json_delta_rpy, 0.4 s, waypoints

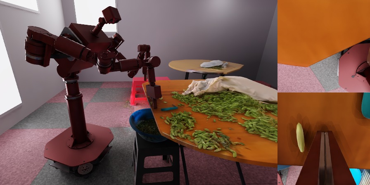R 537 -75 14, 19 -12 -97, 60 -77 21, 0. L 330 404 65, -2 -1 -100, -4 -100 1, 74. Camera 738 -924 428, -33 88 -34, 94 35 0

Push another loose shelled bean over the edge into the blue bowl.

{"right": {"position": {"x": -6.5, "y": 6.1, "z": 0.0}, "rotation": {"roll": 0.1, "pitch": -0.3, "yaw": 0.6}}, "left": {"position": {"x": 0.3, "y": -0.3, "z": 0.0}, "rotation": {"roll": -0.1, "pitch": -0.1, "yaw": 0.1}}}
